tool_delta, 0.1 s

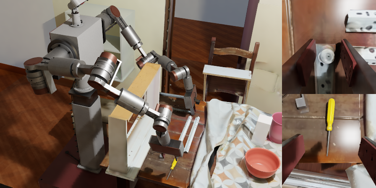R 145 1165 1154, 22 92 32, 92 -9 -37, 60. L 338 1274 1664, 23 97 -9, -32 -1 -95, 29. Camera 1296, 0 56 83, 100 0 0

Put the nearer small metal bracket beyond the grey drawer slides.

R500500500500500500499 L500500500500500500505
